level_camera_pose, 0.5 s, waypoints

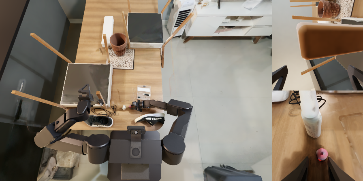R -27 1274 286, -80 60 -1, 1 3 100, 31. L -290 843 295, 1 34 94, 0 94 -34, 99. Camera 1293, 1 94 33, 100 -1 0
R493818321420560499501503600031 L427711324501534594500594466099

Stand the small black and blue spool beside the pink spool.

R503809335466594500505502600032
